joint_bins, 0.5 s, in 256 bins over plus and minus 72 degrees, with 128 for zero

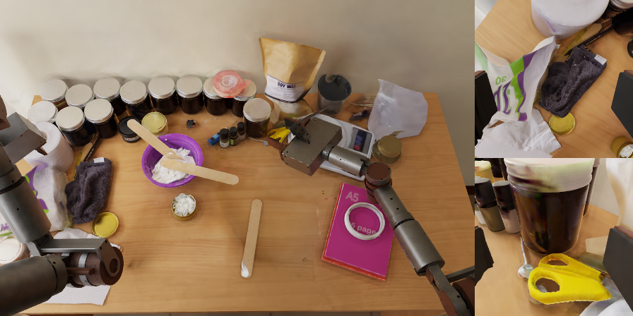R joints -73 82 84 -59 90 36 -90, 637 -116 58, 61 73 -32, 77 -64 0, 71. L joints -123 -106 74 -120 30 127 -21, 469 460 211, 29 4 -96, 62 -77 16, 72. Camera 36 5 989, 49 0 -87, -1 -100 0

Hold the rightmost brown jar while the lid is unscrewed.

132 131 129 135 129 128 123 255 128 128 128 128 128 128 128 255
